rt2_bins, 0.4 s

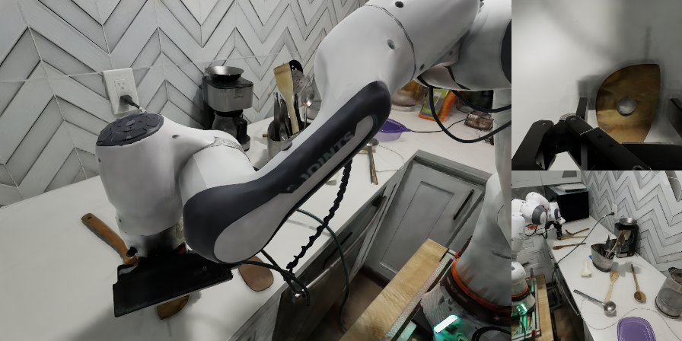R 354 538 10, 5 -1 -100, 26 97 0, 75. Camera 59 598 465, 65 -54 -54, -61 -79 5

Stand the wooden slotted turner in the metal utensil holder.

0 128 128 126 128 128 128 24
